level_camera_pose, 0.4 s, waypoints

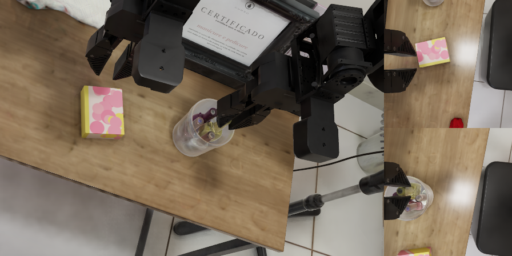R 354 593 276, -1 100 -1, -100 -1 4, 15. L 141 564 310, 1 100 1, -100 0 9, 20. Camera 715, 41 84 35, 90 -43 0
R588648319499600499400499504015 L535641328501600501400500509020

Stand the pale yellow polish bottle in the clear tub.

R588652319499600499400499504000 L535641328501600501400500508020
